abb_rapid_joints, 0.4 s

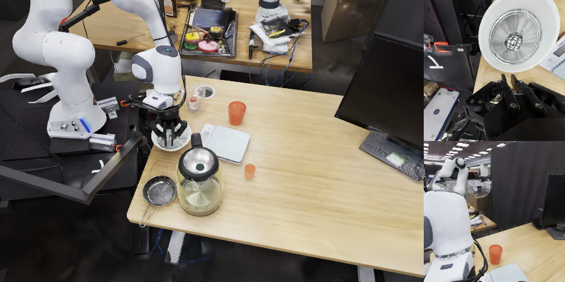R joints 69 32 -71 -160 44 161 45, 318 -177 88, -10 -30 -95, 99 -3 -10, 19. Camera 382 -863 974, 8 60 -79, 99 -13 1
MoveAbsJ [68.6,32.4,-71.1,-160.3,44.5,160.6,45.4], vmax, fine, tool0;
g_MoveTo 19.4;

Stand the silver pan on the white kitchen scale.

MoveAbsJ [56.3,30.9,-66.6,-158.7,31.3,164.6,19.3], vmax, fine, tool0;
g_MoveTo 19.5;
